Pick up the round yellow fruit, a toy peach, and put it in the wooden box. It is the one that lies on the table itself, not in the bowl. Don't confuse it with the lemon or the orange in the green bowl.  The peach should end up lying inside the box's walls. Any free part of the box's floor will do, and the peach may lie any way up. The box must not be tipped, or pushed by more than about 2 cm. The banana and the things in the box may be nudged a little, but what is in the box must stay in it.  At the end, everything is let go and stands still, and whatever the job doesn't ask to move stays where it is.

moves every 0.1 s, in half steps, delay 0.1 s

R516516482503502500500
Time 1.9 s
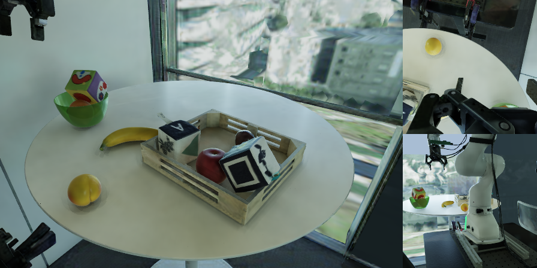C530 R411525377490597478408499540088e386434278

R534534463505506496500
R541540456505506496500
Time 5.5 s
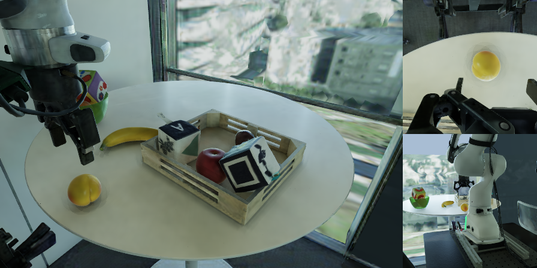C530 R442568344500600500420500560088e383434267

hold
hold
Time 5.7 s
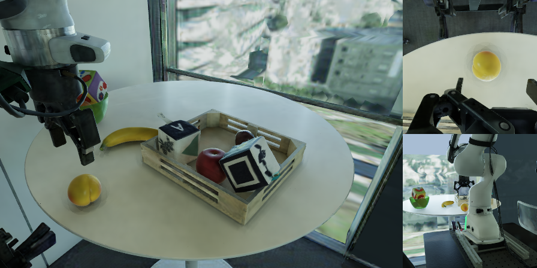C530 R442569344500600500420500560088e383434267

R502528501
R503558502
R502580501
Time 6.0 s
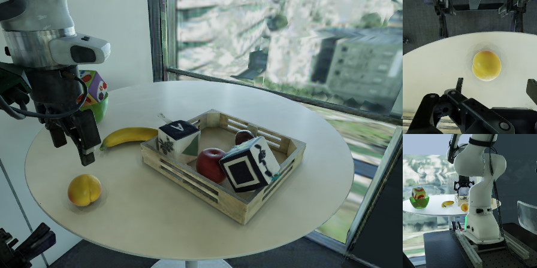C530 R442571344501600501420500560088e385434269

R500586500
R500578500
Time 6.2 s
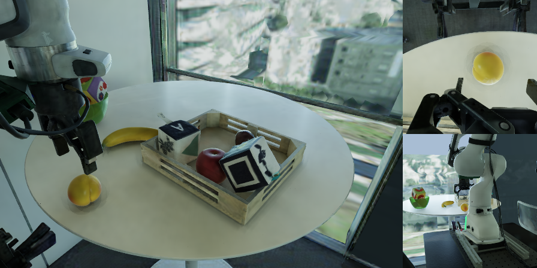C530 R442577344501600501420500560088e388434273

R502564501
R503550502
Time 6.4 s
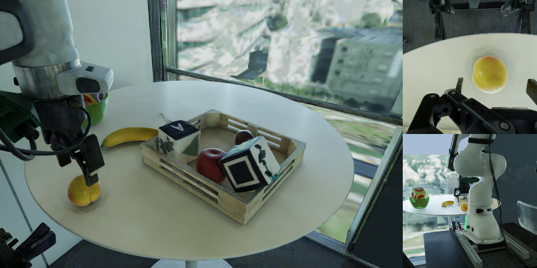C530 R442582344500600500420500560088e392434278

R503538502
R505528504
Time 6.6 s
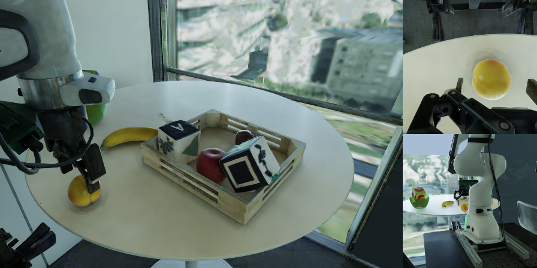C530 R442586344500600500420500560088e395434282

R505518504
R504516505
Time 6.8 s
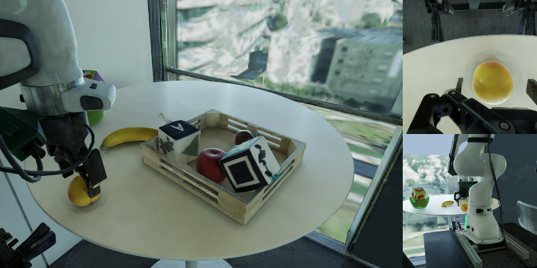C530 R442588343500600500420500560088e396435284

R504516505
R504518505
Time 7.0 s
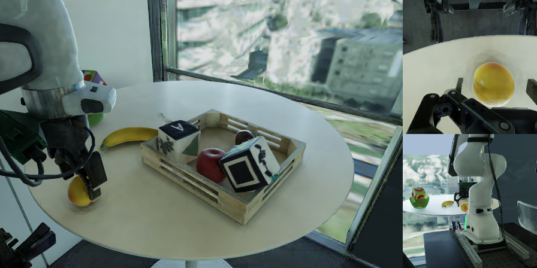C530 R442589343500600500420500559088e397435285

R504516505
R504514505
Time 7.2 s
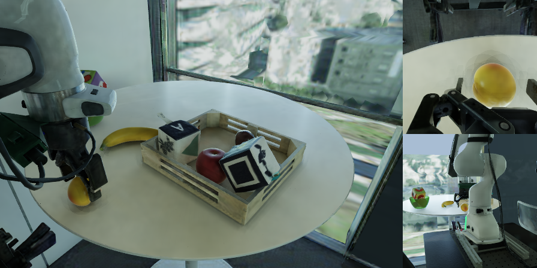C530 R442590343500600500420500559088e398435286

R504508505500502500460
R505504506500502500460
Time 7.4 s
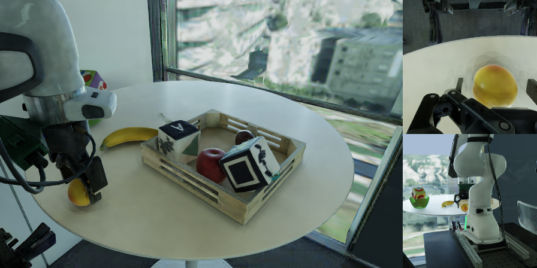C530 R442591343500600500420500559085e399435287

R505502506500502500460
R505500506500502500460
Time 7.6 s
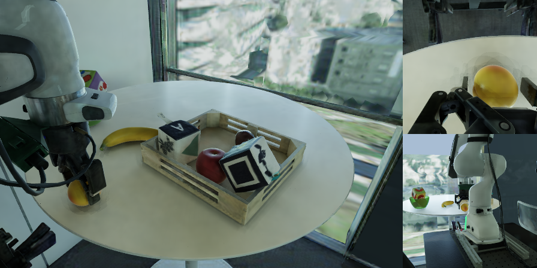C530 R442591343500600500420500559065e399435287

R505500506500502500460
R504500505499502502460
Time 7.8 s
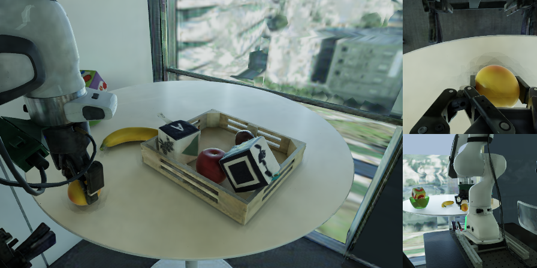C530 R442591344501600500420500560055e399435287

R502500501499500502460
R500500500499500502460
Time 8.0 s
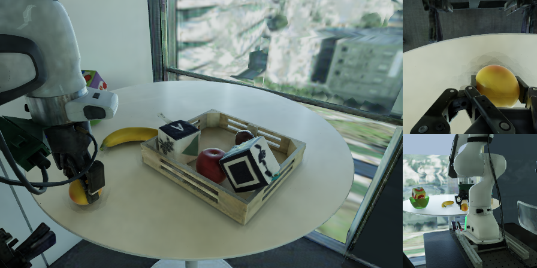C530 R442591344501600500420500560055e399435288

R498500499499500502460
hold
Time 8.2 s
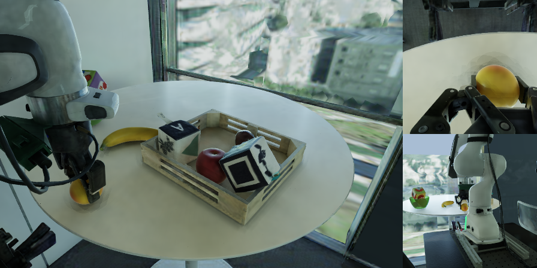C530 R443591344501600500420500560055e399436288

hold
hold
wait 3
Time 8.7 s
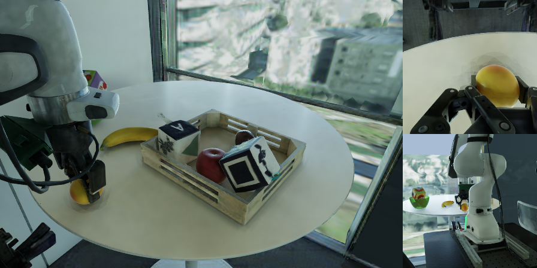C530 R443591344500600500420500560055e399436288

hold
hold
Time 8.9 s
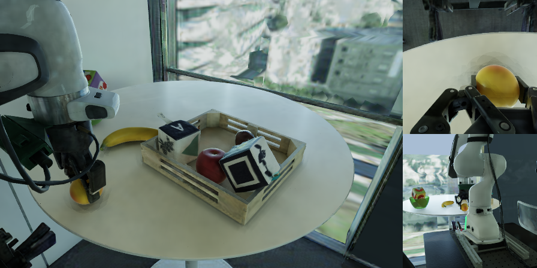C530 R442591344500600500420500560055e399436288

R498468499
R498434499
